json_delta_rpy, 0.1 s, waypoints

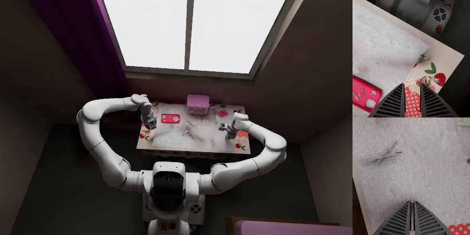R 414 -399 18, 0 1 -100, 98 -21 0, 5. L 445 174 115, 0 0 -100, -47 88 0, 29. Camera -126 -44 1389, 46 3 -89, 4 -100 -1

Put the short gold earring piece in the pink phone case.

{"right": {"position": {"x": 2.2, "y": -3.9, "z": 16.0}, "rotation": {"roll": 0.0, "pitch": 0.0, "yaw": 0.1}, "grip": 0.01}, "left": {"position": {"x": 0.2, "y": -0.8, "z": 0.9}, "rotation": {"roll": -0.1, "pitch": -0.4, "yaw": -0.1}}}
